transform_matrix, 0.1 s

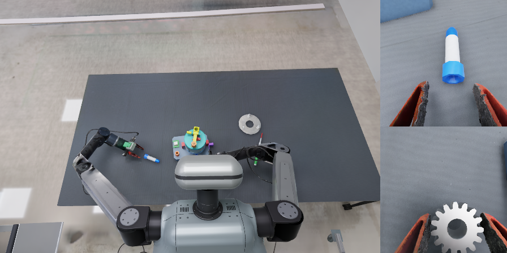R 248 26 61, -2 49 -87, 100 5 1, 42. L 373 347 37, -32 -77 -55, -92 39 -1, 42. Camera 23 44 1189, 40 1 -92, -3 -100 -2
right matrix: -0.045 0.999 -0.015 0.248 0.869 0.047 0.492 0.026 0.492 0.009 -0.870 0.061; gripper: 0.042
left matrix: -0.217 -0.921 -0.323 0.373 -0.502 0.389 -0.772 0.347 0.837 -0.005 -0.547 0.037; gripper: 0.042

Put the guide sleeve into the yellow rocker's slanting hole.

right matrix: -0.084 0.995 -0.047 0.243 0.867 0.097 0.489 0.040 0.492 0.000 -0.871 0.055; gripper: 0.000
left matrix: -0.217 -0.921 -0.324 0.373 -0.501 0.389 -0.773 0.347 0.838 -0.005 -0.546 0.037; gripper: 0.043
